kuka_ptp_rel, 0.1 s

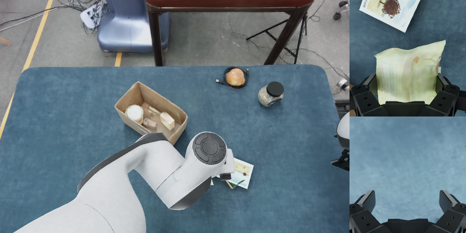R joints -15 -1 -17 -134 0 133 34, 424 -521 200, 1 0 -100, -93 37 0, 85. L joints -24 9 -19 -138 6 146 -6, 364 -90 113, 1 0 -100, -100 -7 -1, 74. Camera 247 -25 866, 39 1 -92, 1 -100 0

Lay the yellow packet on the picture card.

R: GRIP(85.0)
L: PTP_REL {A1 -0.83, A2 1.74, A3 -0.32, A4 2.51, A5 1.03, A6 -1.19, A7 0.73}
L: GRIP(73.6)
